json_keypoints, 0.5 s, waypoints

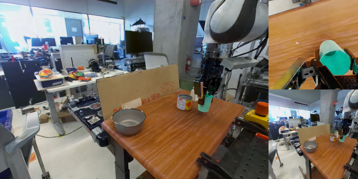R 470 -88 74, 0 0 -100, 17 99 0, 48. Camera 255 423 294, 76 -56 -33, -59 -81 -1
{"arm": {"points": [470.5, -88.1, 193.6, 464.4, -121.5, 73.6, 475.7, -54.4, 73.6]}}

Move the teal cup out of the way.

{"arm": {"points": [488.4, -3.4, 199.8, 485.5, -17.2, 79.9, 490.1, 10.2, 79.8]}}
